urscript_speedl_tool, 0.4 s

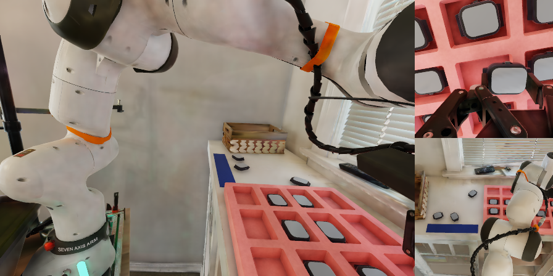R 277 219 115, 1 100 0, 16 0 99, 52. Camera 286, 2 26 97, 100 -7 0

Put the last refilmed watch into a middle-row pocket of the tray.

speedl(in_tool([-0.002, -0.030, 0.019, 0.01, 0.00, -0.13]), a=5)
rq_move(222)
